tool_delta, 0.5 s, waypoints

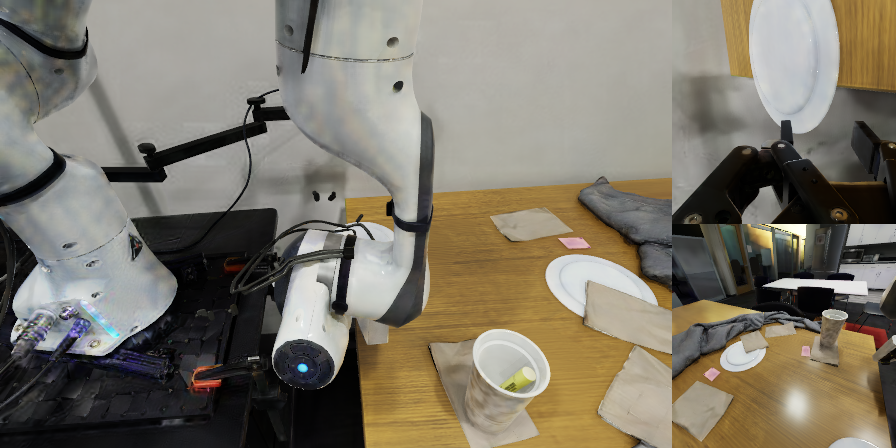R -27 529 492, 10 50 86, -8 87 -49, 50. Camera 572, -4 63 78, 100 6 0

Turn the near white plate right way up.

R501504553500500497501
